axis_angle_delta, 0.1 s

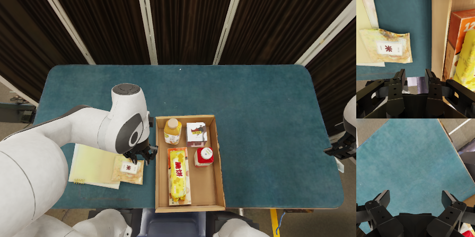R 332 -458 321, 0 0 -100, -85 53 0, 85. L 253 134 143, -41 -1 -91, 0 -100 1, 35. Camera 154 -7 870, 36 2 -93, 7 -100 1

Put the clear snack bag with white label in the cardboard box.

right position: 0.0 0.0 0.0; gripper: 8.5
left position: -0.6 4.0 -2.7; rotation: -0.32 0.88 -0.35 5.8; gripper: 3.5
